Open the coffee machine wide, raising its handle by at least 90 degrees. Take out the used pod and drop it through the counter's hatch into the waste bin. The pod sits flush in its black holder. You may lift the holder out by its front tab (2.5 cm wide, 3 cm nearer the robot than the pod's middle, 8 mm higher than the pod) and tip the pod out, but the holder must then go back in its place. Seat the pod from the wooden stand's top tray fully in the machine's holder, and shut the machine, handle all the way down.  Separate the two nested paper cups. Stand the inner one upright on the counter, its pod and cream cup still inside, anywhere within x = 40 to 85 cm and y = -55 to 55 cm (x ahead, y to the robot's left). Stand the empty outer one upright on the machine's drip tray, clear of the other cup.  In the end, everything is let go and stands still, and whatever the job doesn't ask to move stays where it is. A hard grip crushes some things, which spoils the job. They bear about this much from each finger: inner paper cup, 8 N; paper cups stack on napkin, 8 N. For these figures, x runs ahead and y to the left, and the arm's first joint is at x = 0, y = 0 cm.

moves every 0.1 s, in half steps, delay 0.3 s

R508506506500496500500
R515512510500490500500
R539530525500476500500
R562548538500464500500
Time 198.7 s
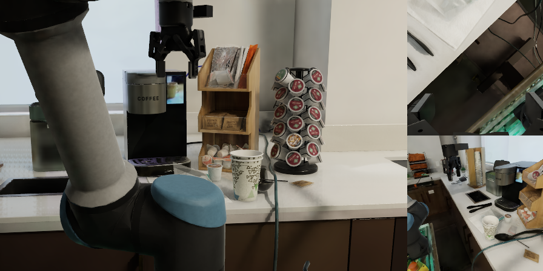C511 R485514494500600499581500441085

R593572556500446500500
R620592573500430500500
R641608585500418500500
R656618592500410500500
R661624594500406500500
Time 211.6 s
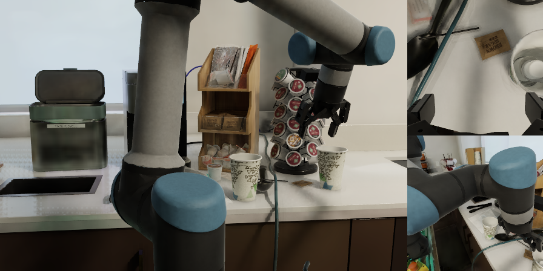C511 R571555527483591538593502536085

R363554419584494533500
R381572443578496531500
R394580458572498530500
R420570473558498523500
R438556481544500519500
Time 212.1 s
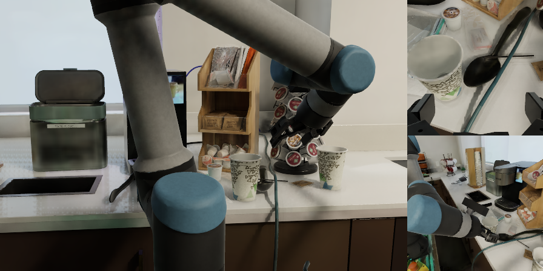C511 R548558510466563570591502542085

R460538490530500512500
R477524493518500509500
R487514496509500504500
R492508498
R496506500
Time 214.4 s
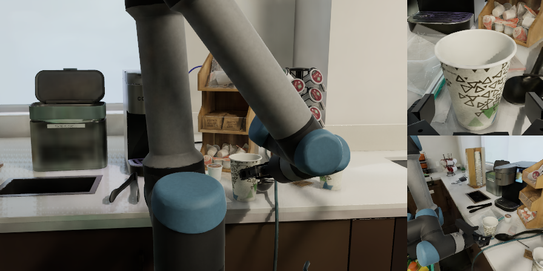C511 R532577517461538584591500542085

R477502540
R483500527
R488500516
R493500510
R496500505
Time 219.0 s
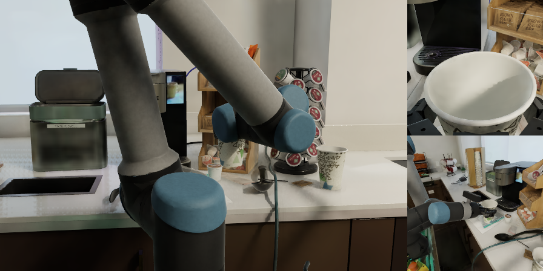C511 R515552531464538585592501538079

R321476550503516499500
R301474556502518501500
R303480565504518502500
R311486572504518502500
R346512591505514503500
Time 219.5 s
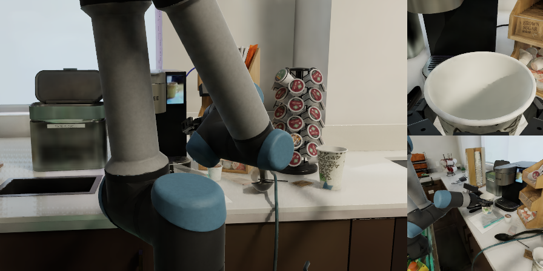C511 R493550537471539587595500532079

R379536606504510502500
R410554619504506502500
R432564629
R446558632
R454548633
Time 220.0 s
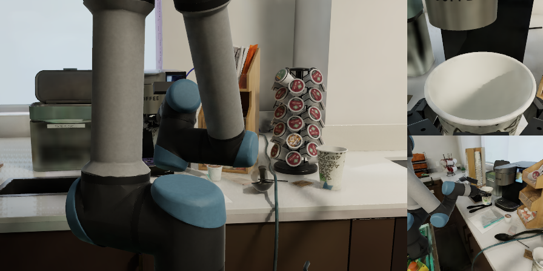C511 R470552550477538590597501524079

R459538633
R460530634
R461526632
R462524630
R467520615
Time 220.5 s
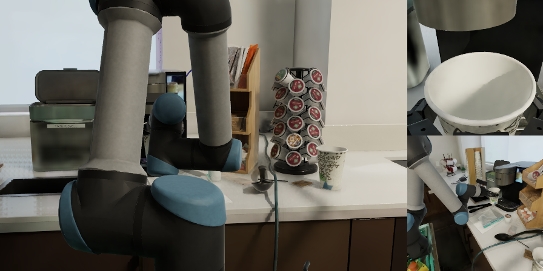C511 R463560569478538590597501523079

R471518599
R477524571
R483530550
R488530530500500500506
R492528516500500500506
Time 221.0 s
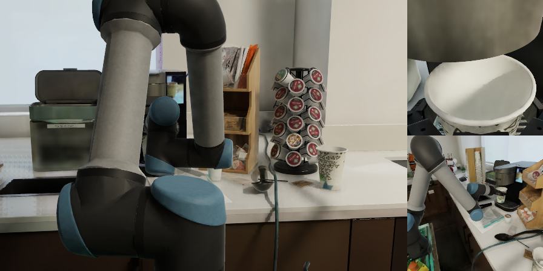C511 R459563587478538590597501523079

R493520510500500500506
R493512505500498500506
R494506504
R495502502
R495500502
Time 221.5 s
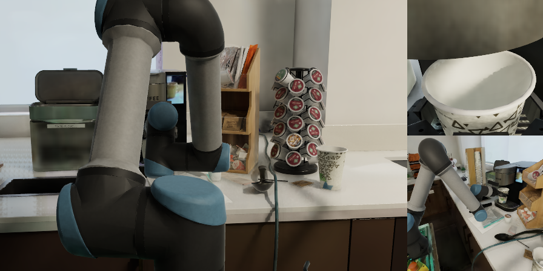C511 R458567590478538590597501523085

R496500503
R496498503
hold
hold
R501498489
R504498478
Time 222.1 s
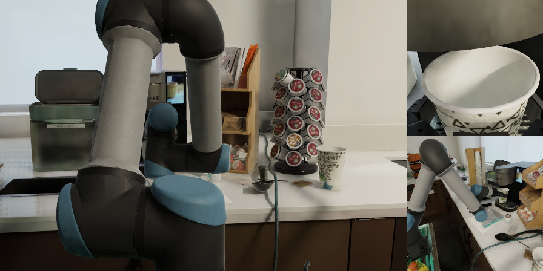C511 R458568590477538590597501524085

R511498450
R520496425
R527490402
R532482387
R535446375
R538412365
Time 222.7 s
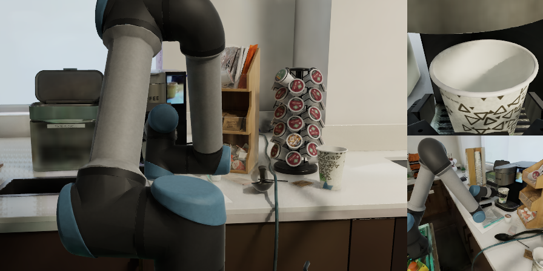C511 R458568584477538590597501525085

R533372374506502501460
R527344387512502503460
R515318418522502506460
R504302449531502508490
R497306474534502507460
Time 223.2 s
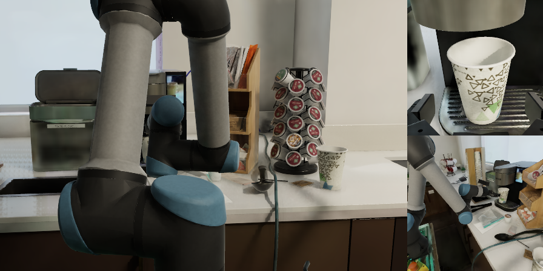C511 R463556566477536590597501525085

R494316490536502508460
R493352497530502507460
R494384499523500507460
R496422498515500505463
R498452499510500502477
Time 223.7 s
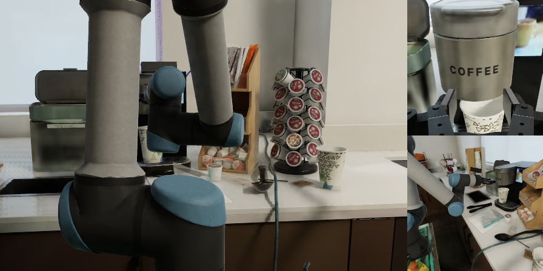C511 R463528561476521595597500524036

R499472497506500501491
R501484498504500502495
R501490498
R501494498
R501496498
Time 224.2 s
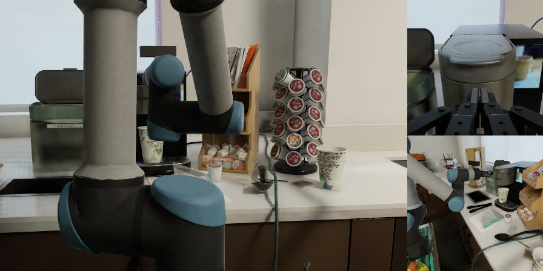C511 R463520561476514596597500524001

hold
hold
hold
hold
hold
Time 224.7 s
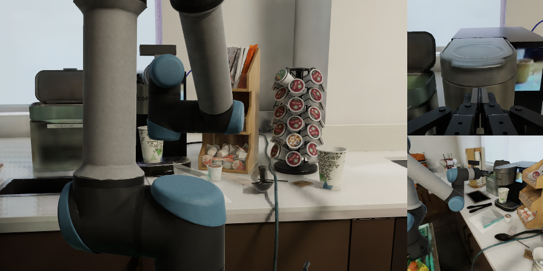C511 R462519561476513596597501524001

hold
R495504515511502501499
R490504531521502503499
R487504547524504505499
R481502559524502505499
R483492554516502503499
R486480544506500501499
R487460532488500497499
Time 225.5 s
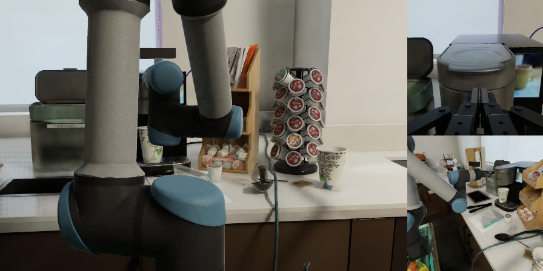C511 R462519565477506597597500523001

R490444522474500494499
R491424520458500491499
R491408520446500488499
R488398525442498486499
R485392531441498485499
